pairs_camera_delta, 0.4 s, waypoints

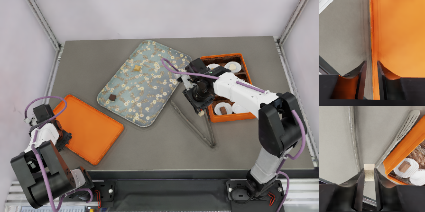R 157 13 967, -13 29 95, 79 -55 27, 20. L -391 157 990, -31 27 91, 54 -74 40, 23. Camera 951, -4 -49 -87

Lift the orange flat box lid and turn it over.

R: position x=+78 y=-14 z=-7 rotation rx=+0.6 ry=+6.6 rz=+11.0 grip=-7 | L: position x=+0 y=+3 z=+5 rotation rx=+0.2 ry=-0.1 rz=+0.0 grip=-1
